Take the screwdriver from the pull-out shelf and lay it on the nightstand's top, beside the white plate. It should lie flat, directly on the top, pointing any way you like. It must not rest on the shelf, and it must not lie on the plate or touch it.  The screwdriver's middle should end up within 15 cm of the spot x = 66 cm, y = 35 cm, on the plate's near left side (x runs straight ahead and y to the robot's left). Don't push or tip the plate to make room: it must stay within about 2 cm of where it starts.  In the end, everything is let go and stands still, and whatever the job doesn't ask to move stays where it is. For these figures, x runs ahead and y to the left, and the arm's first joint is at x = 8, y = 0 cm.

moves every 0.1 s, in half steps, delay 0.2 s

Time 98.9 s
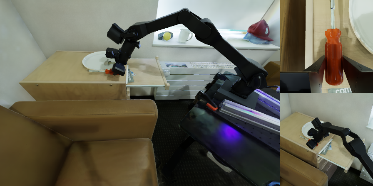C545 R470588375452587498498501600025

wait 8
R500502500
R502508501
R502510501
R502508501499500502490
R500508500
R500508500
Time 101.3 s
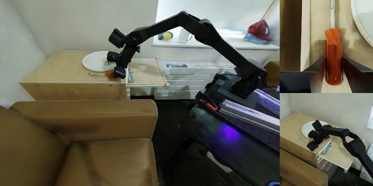C545 R470593376450587498498501600025

R500500500
R500500500
R500504500
hold
hold
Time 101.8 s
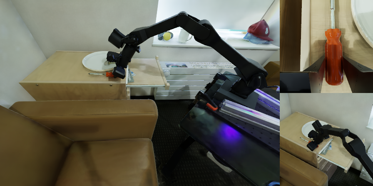C545 R470593376450587498498502600025

hold
R503502500502500501522
R500502500502500501522
R500502500500500500520
hold
hold
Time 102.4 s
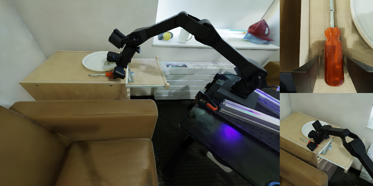C545 R470593376450587498498501600048

hold
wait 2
R507492500
R511482498
R525460503500500500506
R533438501499500502506
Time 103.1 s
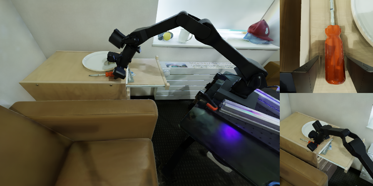C545 R472593375451587498498501600045

R536420501500500503528
R537414499502500501524
R530430502500500500524
R522446501500500500509
R510474503500500500507
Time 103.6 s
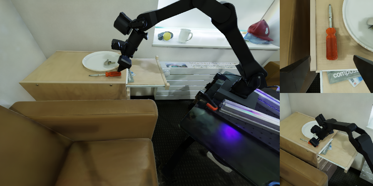C545 R479573376450586498498501600084

R504492501
hold
hold
hold
hold
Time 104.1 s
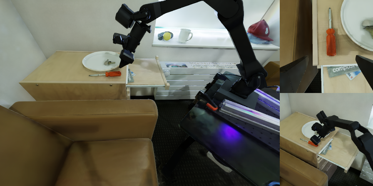C545 R480572376450587498498501600086

hold
hold
hold
hold
hold
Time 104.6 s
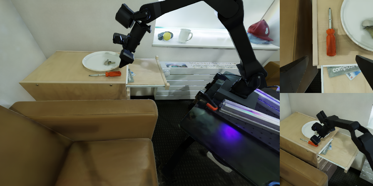C545 R480572376450587498498501600086

hold
hold
hold
hold
hold
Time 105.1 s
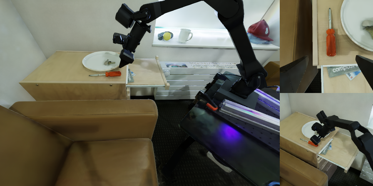C545 R480571376450587498498501600086

done
